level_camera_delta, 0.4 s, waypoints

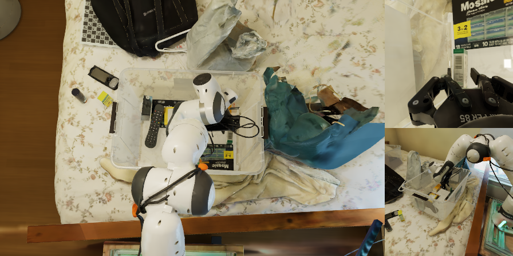R 160 1388 326, 37 87 -34, -91 41 5, 48. Camera 1423, 0 97 24, 100 0 0

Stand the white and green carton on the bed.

R506507508500501500456
